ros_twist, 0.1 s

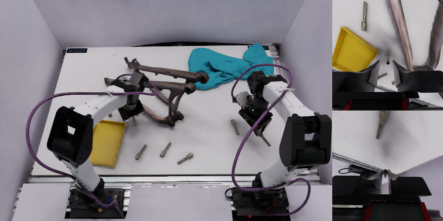R 231 -321 96, -8 -5 -100, 58 -81 0, 18. L 321 185 75, 34 22 -92, 50 -87 -3, 42. Camera -176 24 953, 51 1 -86, 0 -100 -2

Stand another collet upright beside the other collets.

right_twist: {linear: {x: 0.000, y: 0.000, z: 0.000}, angular: {x: 0.00, y: 0.00, z: 0.00}}
right_gripper: {position: 0.000}
left_twist: {linear: {x: 0.000, y: 0.000, z: 0.000}, angular: {x: 0.00, y: 0.00, z: 0.00}}
left_gripper: {position: 0.042}
